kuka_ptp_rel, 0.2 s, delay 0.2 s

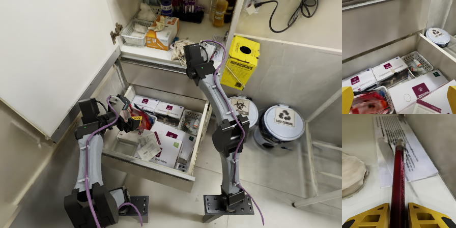R joints 19 122 131 -45 43 26, 555 -157 12, 78 -46 -43, -50 -87 1, 13. L joints 16 69 58 -30 57 38, 326 179 -46, 63 -69 -36, -75 -66 -3, 91. Camera -128 9 590, 56 1 -83, -1 -100 -2

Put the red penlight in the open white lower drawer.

R: GRIP(8.4)
L: PTP_REL {A1 -0.13, A2 0.03, A3 -0.19, A4 0.44, A5 -0.08, A6 -0.57}
L: GRIP(92.8)
